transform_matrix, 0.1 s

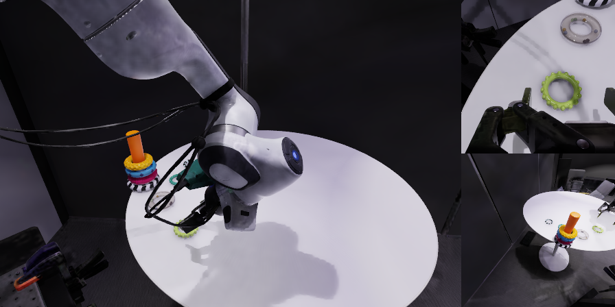R 490 -44 64, -20 68 -70, 96 28 0, 87. Camera 205 -498 539, 59 64 -49, 72 -69 -2
matrix: -0.197 0.959 -0.204 0.490 0.675 0.283 0.681 -0.044 0.711 -0.004 -0.703 0.064; gripper: 0.087

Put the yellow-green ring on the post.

matrix: -0.202 0.958 -0.203 0.483 0.681 0.286 0.674 -0.022 0.704 -0.002 -0.710 0.040
